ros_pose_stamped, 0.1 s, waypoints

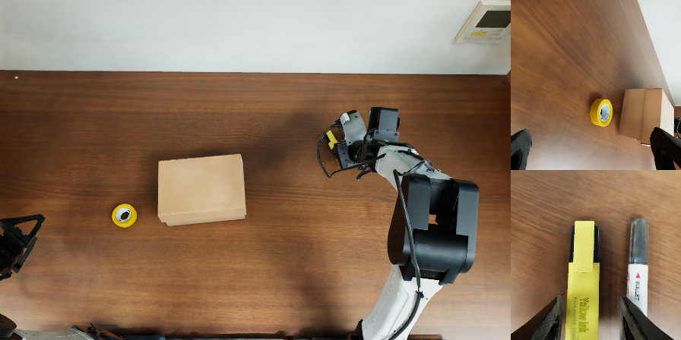R 490 -264 23, 52 20 -83, 37 -93 0, 42. L 238 430 113, 76 -36 -54, 31 -53 79, 85. Camera 44 -31 835, 43 0 -90, 1 -100 1
right_pose: {position: {x: 0.4897, y: -0.2644, z: 0.0232}, orientation: {x: -0.940, y: -0.180, z: -0.286, w: 0.053}}
right_gripper: {position: 0.0419}
left_pose: {position: {x: 0.2376, y: 0.4304, z: 0.1132}, orientation: {x: 0.814, y: 0.329, z: 0.324, w: 0.353}}
left_gripper: {position: 0.0847}

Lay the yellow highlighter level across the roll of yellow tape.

right_pose: {position: {x: 0.4916, y: -0.2593, z: 0.0220}, orientation: {x: -0.938, y: -0.182, z: -0.289, w: 0.057}}
right_gripper: {position: 0.0417}
left_pose: {position: {x: 0.2381, y: 0.4400, z: 0.1207}, orientation: {x: 0.794, y: 0.353, z: 0.326, w: 0.373}}
left_gripper: {position: 0.0854}
